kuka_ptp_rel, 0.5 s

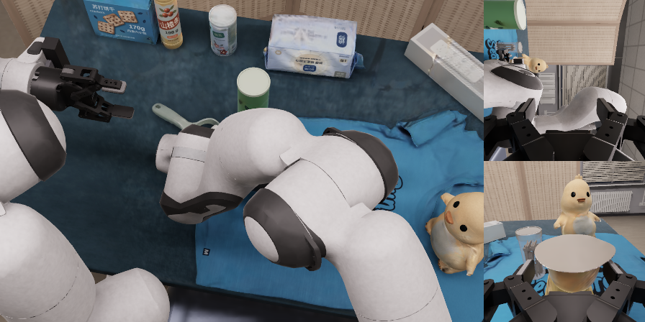R joints 43 45 7 -103 -46 73 117, 397 -69 109, 1 -99 -17, -100 -1 -2, 84. L joints 42 12 0 -126 -57 64 11, 399 300 338, 0 -100 0, 0 0 100, 76. Camera -115 0 1237, 43 8 -90, 17 -98 0

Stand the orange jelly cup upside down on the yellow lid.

R: PTP_REL {A1 2.15, A2 1.88, A3 0.03, A4 5.09, A5 0.86, A6 -3.00, A7 -1.53}
R: GRIP(85.0)
